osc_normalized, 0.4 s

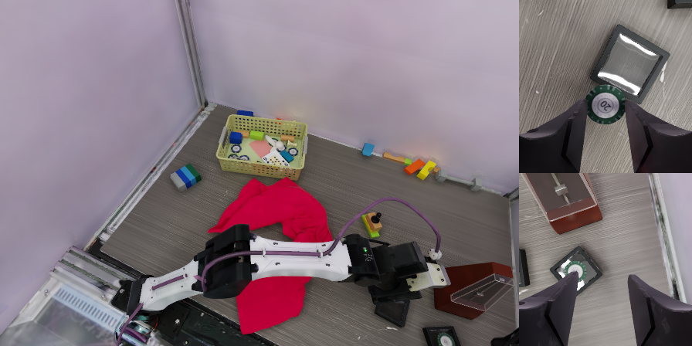R 211 -444 167, 74 -18 -65, -24 -97 1, 50. L 265 -230 73, 23 -59 -77, -91 -41 4, 38. Camera -12 -10 803, 53 23 -82, 40 -92 0

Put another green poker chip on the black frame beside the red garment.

[0.000, 0.000, 0.000, 0.000, 0.000, 0.000, -0.13, -0.065, -0.124, -0.034, 0.006, 0.002, -0.033, 0.29]
